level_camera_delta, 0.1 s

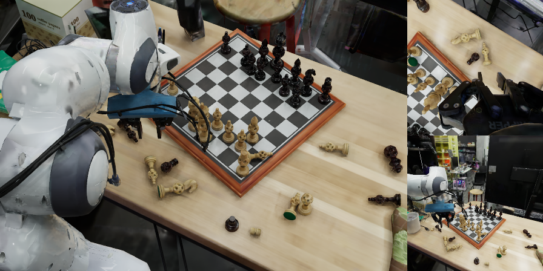R -135 1057 781, 3 99 -11, -100 3 2, 38. Camera 1156, -1 81 59, 100 1 0

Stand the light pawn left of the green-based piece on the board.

R502533452490491503499
